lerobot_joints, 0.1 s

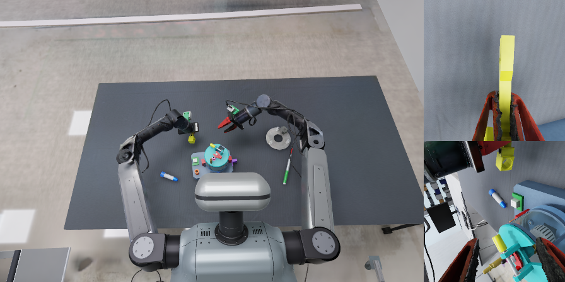R joints 32 163 -118 49 -63 23, 515 -5 207, -25 80 -55, -7 -58 -81, 43. L joints -28 155 -105 10 64 -52, 566 153 76, 17 -24 -96, -1 -97 24, 8. Camera 23 44 1189, 40 1 -92, -3 -100 -2
{"right_j1.pos": 32.3, "right_j2.pos": 162.7, "right_j3.pos": -118.3, "right_j4.pos": 49.1, "right_j5.pos": -63.3, "right_j6.pos": 23.1, "right_grip.pos": 47, "left_j1.pos": -28.2, "left_j2.pos": 155.5, "left_j3.pos": -105.1, "left_j4.pos": 10.5, "left_j5.pos": 63.8, "left_j6.pos": -52.3, "left_grip.pos": 8}

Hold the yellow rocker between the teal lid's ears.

{"right_j1.pos": 32.3, "right_j2.pos": 162.7, "right_j3.pos": -118.3, "right_j4.pos": 49.1, "right_j5.pos": -63.3, "right_j6.pos": 23.1, "right_grip.pos": 48, "left_j1.pos": -29.6, "left_j2.pos": 155.4, "left_j3.pos": -103.5, "left_j4.pos": 6.3, "left_j5.pos": 62.6, "left_j6.pos": -65.2, "left_grip.pos": 0}
